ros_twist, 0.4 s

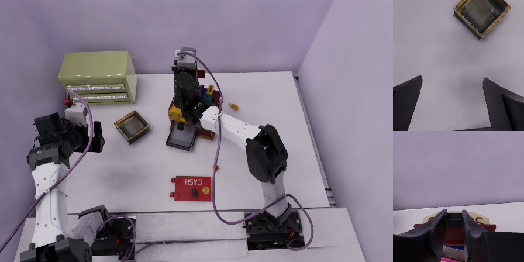R 500 -10 319, 99 -12 6, -13 -99 5, 22. L 264 341 211, 73 -10 -67, -13 -99 0, 86. Camera -156 -6 958, 51 -3 -86, -4 -100 1

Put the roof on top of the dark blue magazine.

right_twist: {linear: {x: 0.015, y: -0.006, z: -0.016}, angular: {x: 0.01, y: -0.08, z: -0.19}}
right_gripper: {position: 0.000}
left_twist: {linear: {x: 0.000, y: 0.000, z: 0.002}, angular: {x: 0.00, y: -0.01, z: 0.00}}
left_gripper: {position: 0.087}
